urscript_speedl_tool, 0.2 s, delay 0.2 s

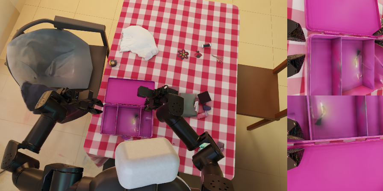R 28 1160 368, -40 92 6, 13 -1 99, 16. L -218 1163 352, 61 79 -5, -9 1 -100, 23. Camera 1233, 1 94 35, 100 -2 0

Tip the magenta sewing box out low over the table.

speedl(in_tool([-0.037, 0.002, 0.033, 0.02, 0.02, -0.01]), a=5) # right
rq_move(255) # right
speedl(in_tool([-0.070, 0.001, 0.031, -0.03, 0.03, -0.02]), a=5) # left
rq_move(189) # left
